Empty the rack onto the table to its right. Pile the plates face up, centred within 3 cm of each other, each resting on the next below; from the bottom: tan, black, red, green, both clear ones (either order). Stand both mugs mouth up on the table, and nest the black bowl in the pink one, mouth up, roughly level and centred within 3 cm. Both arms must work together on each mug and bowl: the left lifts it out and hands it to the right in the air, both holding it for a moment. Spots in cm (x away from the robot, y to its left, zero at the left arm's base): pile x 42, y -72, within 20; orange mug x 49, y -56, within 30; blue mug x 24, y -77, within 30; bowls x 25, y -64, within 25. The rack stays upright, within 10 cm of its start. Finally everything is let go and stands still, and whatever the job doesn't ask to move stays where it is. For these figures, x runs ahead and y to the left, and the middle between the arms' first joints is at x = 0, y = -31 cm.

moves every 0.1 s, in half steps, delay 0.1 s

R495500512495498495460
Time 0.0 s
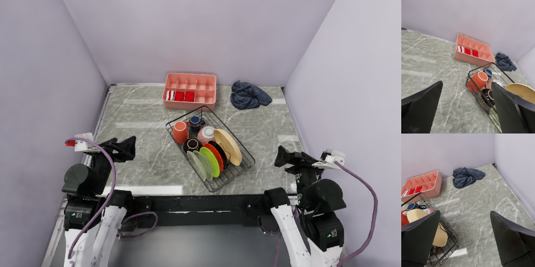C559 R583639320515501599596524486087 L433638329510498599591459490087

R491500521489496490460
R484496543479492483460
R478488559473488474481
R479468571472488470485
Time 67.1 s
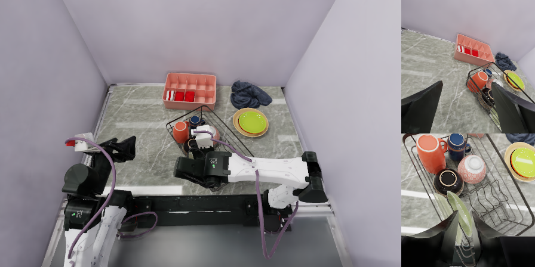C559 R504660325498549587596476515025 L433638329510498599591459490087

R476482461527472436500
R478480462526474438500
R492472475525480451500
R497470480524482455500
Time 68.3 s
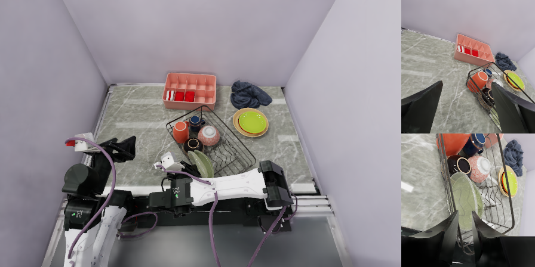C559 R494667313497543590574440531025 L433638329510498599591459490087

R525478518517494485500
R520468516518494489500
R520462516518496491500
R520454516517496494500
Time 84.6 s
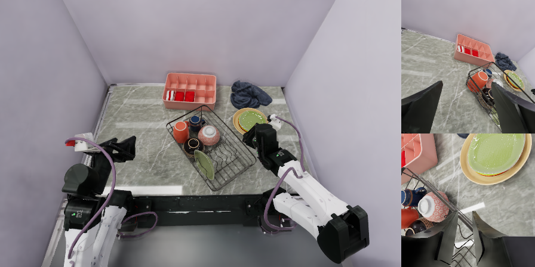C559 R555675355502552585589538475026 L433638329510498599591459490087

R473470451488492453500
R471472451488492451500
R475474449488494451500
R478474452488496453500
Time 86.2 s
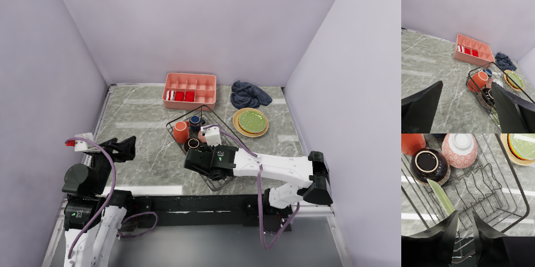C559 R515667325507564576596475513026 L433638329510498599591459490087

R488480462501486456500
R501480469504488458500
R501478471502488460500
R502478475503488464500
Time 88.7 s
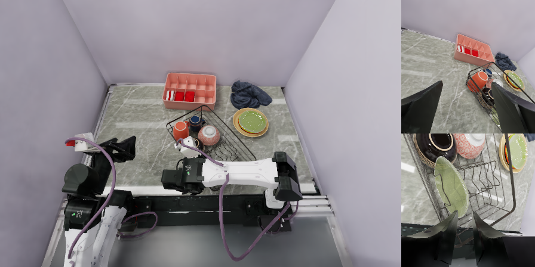C559 R508669318514562577582449526026 L433638329510498599591459490087

hold
hold
hold
hold
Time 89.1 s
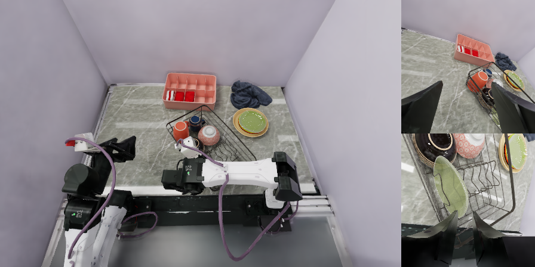C559 R508669318514562577582449526026 L433638329510498599591459490087

hold
R505508505
R512518514
R515526519
R513522526500500506500
R504516526499500511500
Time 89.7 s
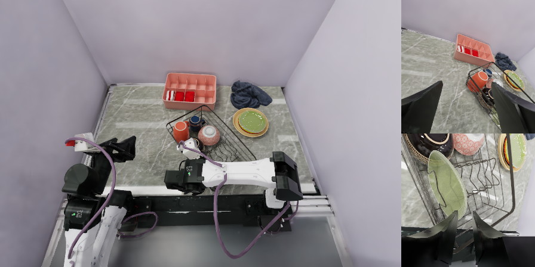C559 R512675320517562577580445526026 L433638329510498599591459490087

R500516525501500512500
R498516523501500512500
R497516521500498510500
R494506516500498510500
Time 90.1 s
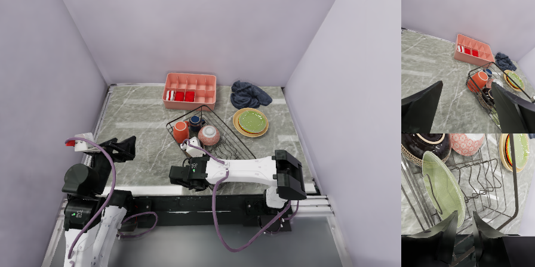C559 R514679323517562577580446526026 L433638329510498599591459490087

R490496511500498510500
R489490505500500510500
R492488502500500510500
R494488501500500508473
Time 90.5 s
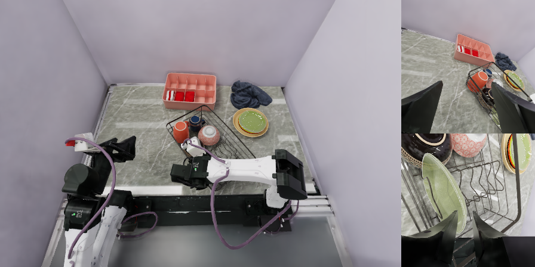C559 R514680324516562577580447527026 L433638329510498599591459490087

R494488501500500508473
R494490501500500508482
R499496502499500502495
R498500500500500502495
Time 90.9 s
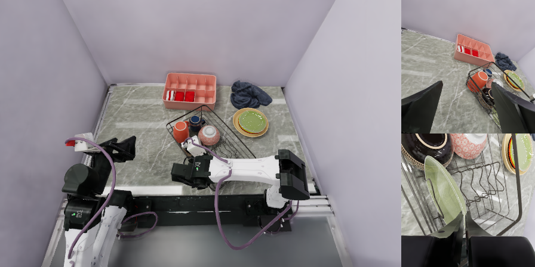C559 R513678324514562577582449527005 L433638329510498599591459490087

R498500500500500502495
R502476501
R505454503
R513428509495500505495
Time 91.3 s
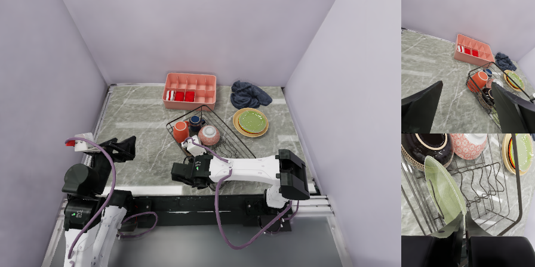C559 R513678325513562577582450527005 L433638329510498599591459490087

R518406514492500510495
R525402517491500513495
R533406517487500514495
R536414514484498512495
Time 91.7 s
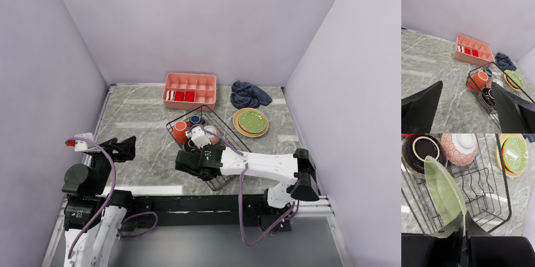C559 R516663328510565576587457526005 L433638329510498599591459490087

R534418514481496515495
R523438509483494513495
R523438511485496516495
R524440515486500518495
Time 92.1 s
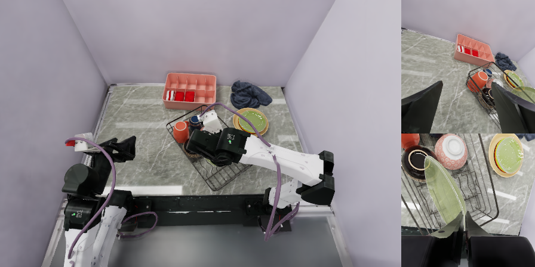C559 R522652332505569572590466527005 L433638329510498599591459490087

R528432522485504524495
R518444514489502521495
R521448517494504526495
R526454522497508528495
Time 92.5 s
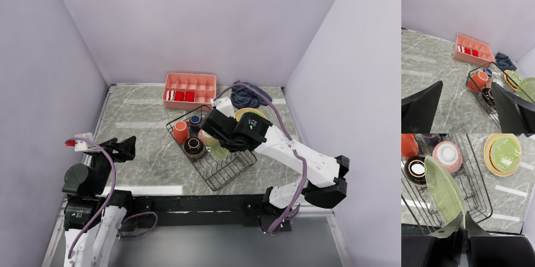C559 R528643336502572569594476522005 L433638329510498599591459490087

R523458527497510528495
R528450538500516535495
R527446541504518542495
R515458535503514536495
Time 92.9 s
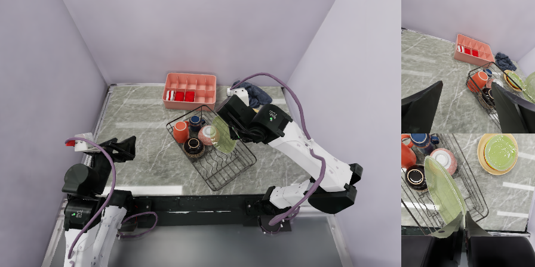C559 R537638341502573568598486511005 L433638329510498599591459490087

R516456541506516542495 L504506507493502504500
R516458549510516547495 L506510515485504506500
R502466543510510539495 L505510513485504506500
R512472549513512542495 L508512523476506512500
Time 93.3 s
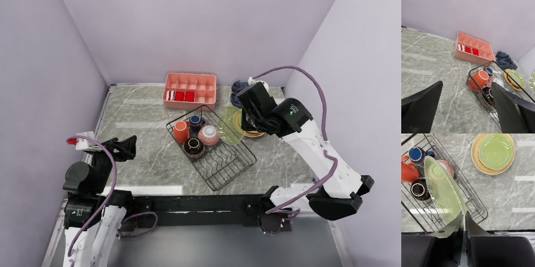C559 R547634347502572570600502495005 L434640331511504599591459492087

R510486549513512544495 L511514528469510516500
R526504564512520549495 L516516541460514520500
R534512570515524550495 L522524548453516520500
R504504557515510542495 L518522531465514517500
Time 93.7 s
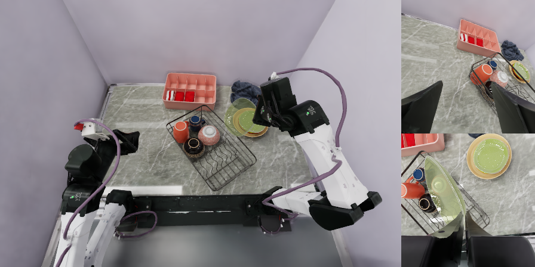C559 R557635352502570572597517481005 L435642337513523596593463496087

R498510558517510543495 L525516525469518516500
R500516560521510544495 L532510523473520515500
R504520557521512542495 L534500522477520514500
R511524559521516542495 L539512533471520516500
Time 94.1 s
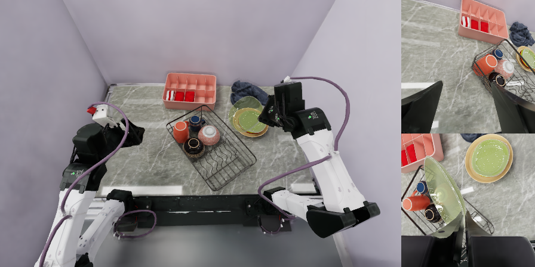C559 R563643356501568573591530471005 L439644343519539590594468495087

R506522566523514542495 L537518532469518516500
R506526566523514542495 L537510532473518515500
R511534567520518540495 L538510536473516517500
R509534568520516540495 L540516537472514519500
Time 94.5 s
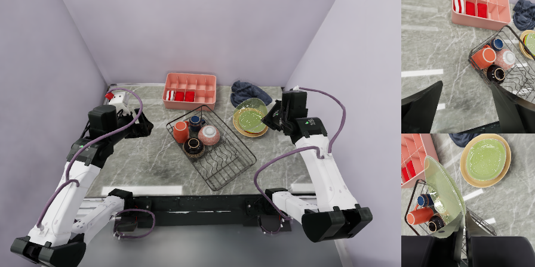C559 R569652361502567574582542461005 L446648350523556580596472492087

R509532568522518540495 L542514537474514519500
R511536569520518540495 L543516541474514521500
R507542570518518539495 L543522539475512523500
R508550572516518539495 L545526540473512525500
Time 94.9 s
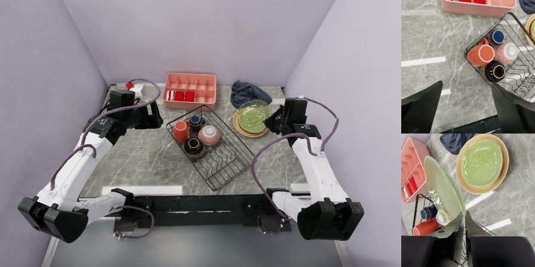C559 R575662366503565576569553452005 L455652358525569569597477488087

R499530562514512532495 L529518524480508519500
R500532560514512532495 L530522521483508521500
R501532562514512532495 L533526518481508521500
R508552564511516534495 L548528529479510524500
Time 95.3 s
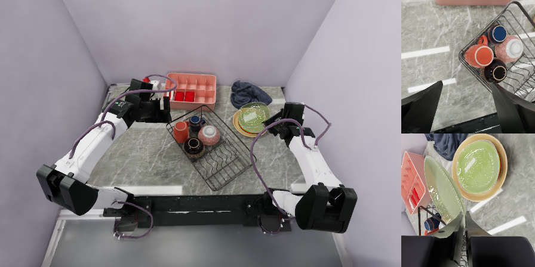C559 R578671371503565576558560445005 L462656364522577559598483485087

R503546553510512531495 L539528523481508521500
R501542553509512529495 L532534515481508521500
R499532552513510528495 L528530505483508521500
R499532556511510528495 L532524506484508520500
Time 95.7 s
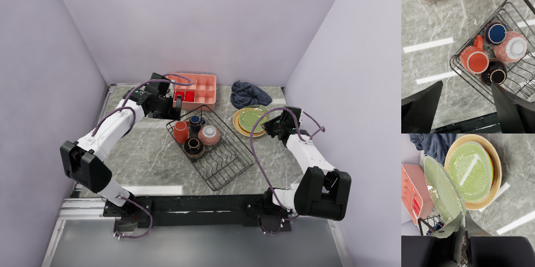C559 R581682375504568573546564438005 L470662369518584550598490482087

R499536548509510527495 L530526505486508520500
R496528542510508522495 L521524501486506518500
R490510535513504517495 L505512497491504515500
R490506533512502516495 L503506495493502512500
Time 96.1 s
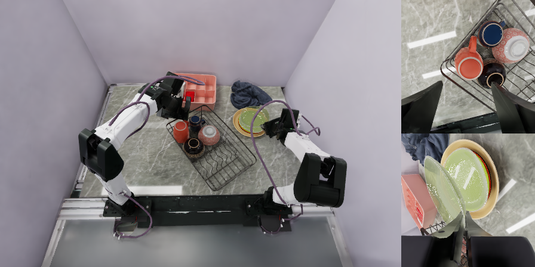C559 R582689378504570572538566435005 L476667371515588544597494478087

R491506531510502516496 L502504493493502512500
R491512531508502516495 L507504494495504512500
R490516527506500515495 L507508494493504512500
R490514525508500515495 L504510493492504510500
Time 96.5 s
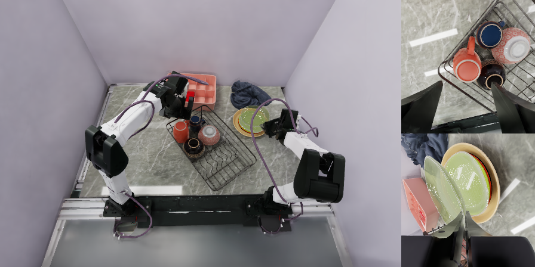C559 R583691379504569572534567434005 L478668372514590542597496477087

R490512525508500515495 L505508495492504510500
R490512525508500515495 L503506495494504510500
R489506523507498513495 L502502491496502509500
R487502522509498512495 L498500490496502509500
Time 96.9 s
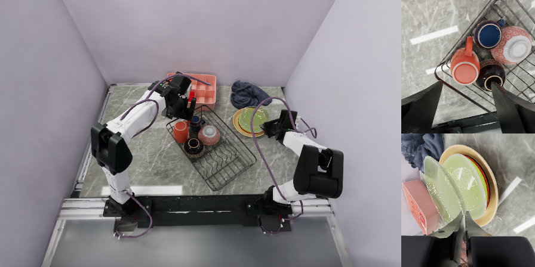C559 R583693380504570571531567433005 L480670372512591540597497476087

R486496520509496510495 L494496491498502509500
R486496520509496510495 L492494492498500507500
R486498518509496510495 L492496492498500507500
R486498518507496511495 L492496492498500507500
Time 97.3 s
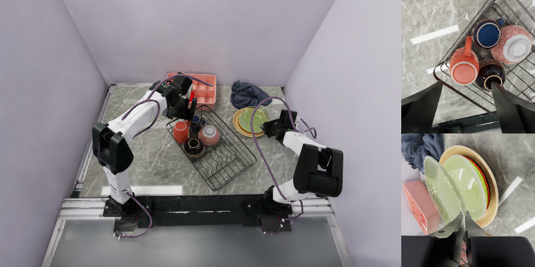C559 R583693381503569572530568433005 L480670372512591539597498476087

R489498515506496509495 L492496494500500506500
R492496510505498505495 L495500495
R496494507 L497500497
R499494504
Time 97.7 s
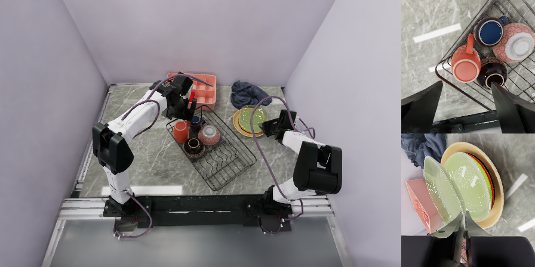C559 R582693383500568574529571435005 L479670371509592539597500476087

hold
hold
R499502496
R499502496
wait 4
R501510498498500500495 L498520500
R501520496500500502495 L496540499
R499530496501502504495 L493564498
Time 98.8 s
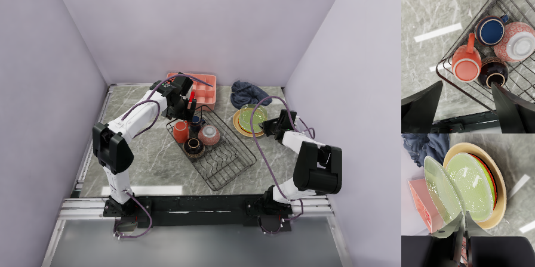C559 R582693382499567574528571436005 L479671371509592539597501476087

R500536498 L490574494
R501532504503502505495 L494560501
R502526508505502505495 L498544509509500494500
R500512510505502505495 L501532512510500491500
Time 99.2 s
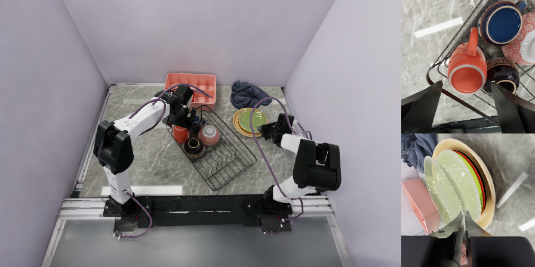C559 R581700380499568573527570434005 L478684369507593535597502475087

R502504510507502502495 L500530510508500492500
R502496510505500503514 L500518506507500494500
R502496510505500503513 L499506504507500494500
R502498508503500503512 L499498502505500495500
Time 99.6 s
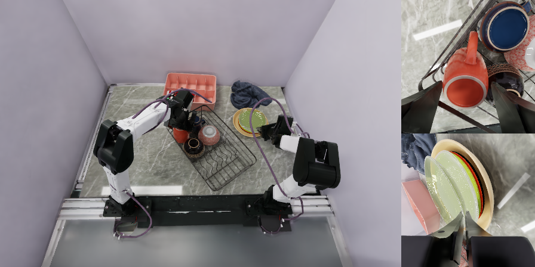C559 R581700381499567574526572435016 L478688370508592537597502475087

R501500506 L496500499
R501502504 L493498498
L493498496
L495496495
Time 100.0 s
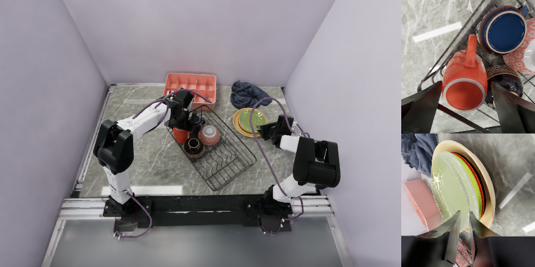C559 R582700381498567575525572436017 L478689370508592538597501475087

R506488490 L496492499
R509476479 L499492502
R516458465 L499496502501500498460
R516442455 L500502500500500498460
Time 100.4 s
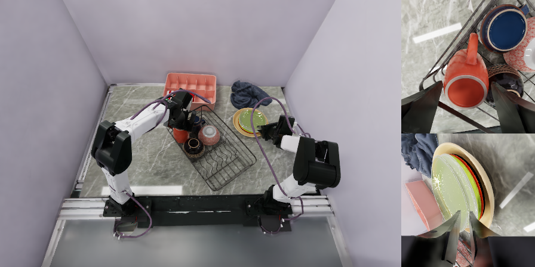C559 R583698381499566575523573436017 L478688371509591539597501475075

R503428448500494500513 L500504498498500500460
R490426445499488502513 L500504498498500500460
R481430447497482503509 L500504498498500500460
R453418454500472510500 L497480497498500500460
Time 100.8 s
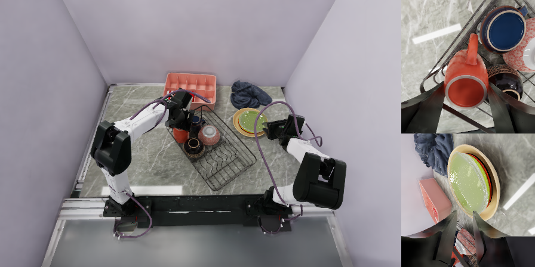C559 R584686375497563578523576440029 L478688371510591539597500475071

R431402464506462517500 L495458495
R412392468512454522500 L492420494
R402392471514450523500 L492384494
R398402472516448525500 L496368491501498487490
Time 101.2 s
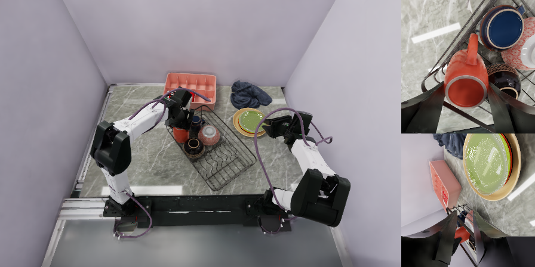C559 R577672372479556580523582448029 L478682370511592538597499475071

R392410473517446527500 L497374488501496477490
R389422478519446528500 L502400485501494463490
R390426482519448528500 L512410489502492450490
R391440492524448529500 L525416494504492441490
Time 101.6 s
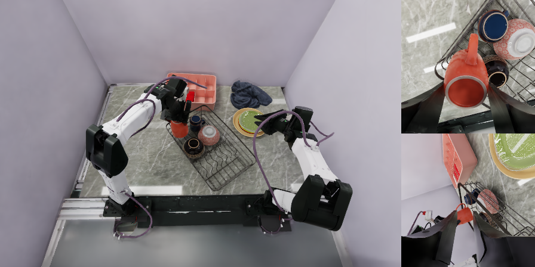C559 R563663370454546576523589460029 L476670369519591537597489477071

R394452504526450531500 L534424496504492435490
R395462510526452531500 L541434500504492433490
R393468508526452531500 L547440505505492431490
R393464502526454531500 L550440510507494430490
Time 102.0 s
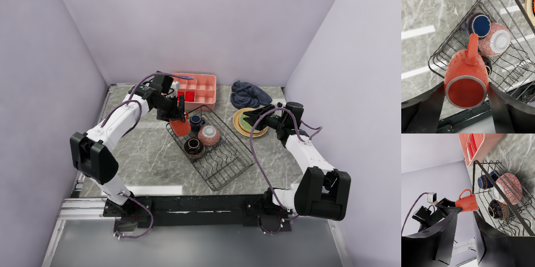C559 R548658372432530567517595474029 L476665367538585537592466483071

R395456501526454531500 L551436514509496430490
R421458497522466523500 L548436517512498441490
R425452496522468521500 L548436519512498441490
R431444497521472519500 L546438517513500443490
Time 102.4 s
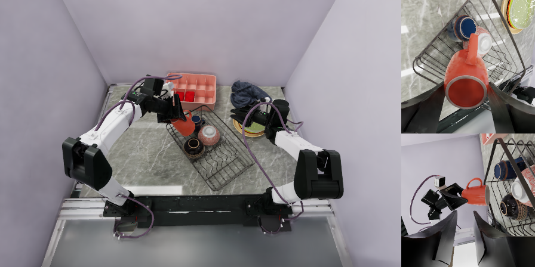C559 R535656373418515555508598485029 L479664367554575538583446488071

R430444499521472519500 L543442514511500444490
R436444501520474516500 L541442517510500442490
R449444502520480514500 L542438518512502441490
R457448500517484512500 L541438517513502443490
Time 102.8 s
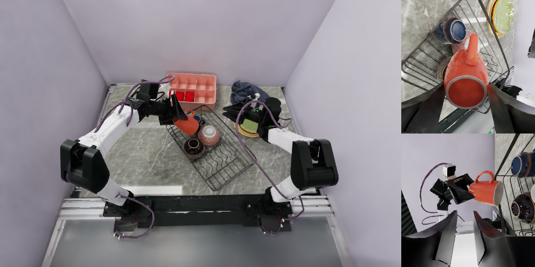C559 R526652373411505545502600492029 L481665367565565539573432493071

R471460499513488509500 L539434517512502439490
R479472499509492504500 L539432517512502433490
R487478499507496502500 L540428519511502427490
R490480500506498500500 L538424519510502423490
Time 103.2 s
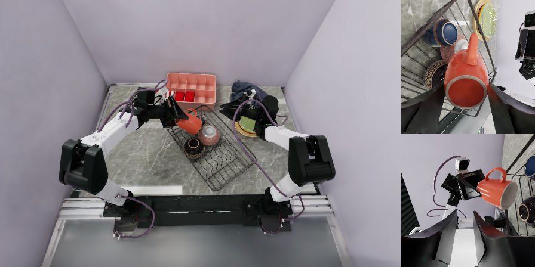C559 R524649373409501542499600495029 L483667368576551541557418499071

R490482500 L538416519510502423490
R490484500 L536414520510504423490
R492486500 L532418521506504426490
R494490500 L528426522503504429490
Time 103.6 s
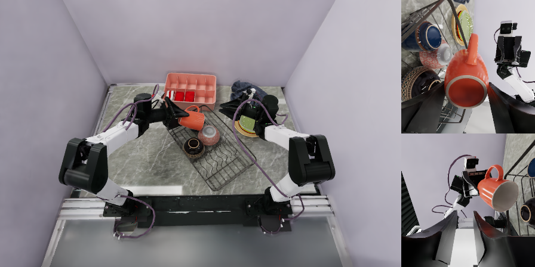C559 R523647373409500541498600497029 L486664370585528544530405503071

R498496500 L521432517503504439490
L517430512505504447490
L512432505511506462490
L509436502514506472490
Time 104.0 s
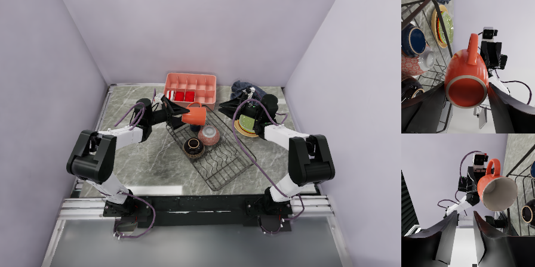C559 R522647373409499541498600498029 L488662373588512546509401509071

L508448500514508482490
L506462500511506487490
L506470500510506489490
L506474500510504491490
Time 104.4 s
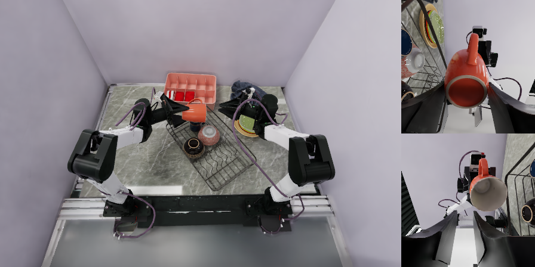C559 R522647373409500541499600497029 L488659373589507545504400507071

L504476501511504493490
L505478503509502496490
L503480503507502496490
L503484503506500499490
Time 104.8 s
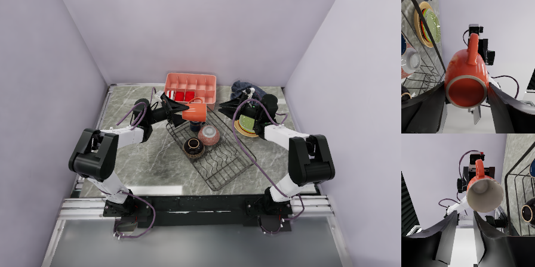C559 R522647373409500541499600496029 L488657372590503543501400505071

L501488504
L501490506
L501492506
L501492504
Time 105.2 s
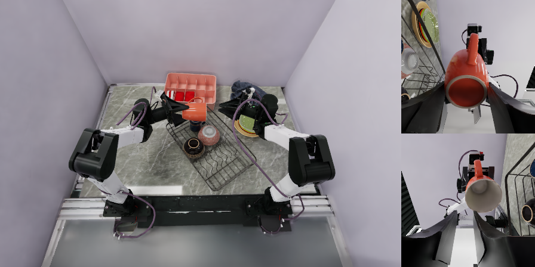C559 R522647373409500541498600497029 L489656373590502543501400504071

hold
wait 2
R482498500
R465496500500498498500
R442492500
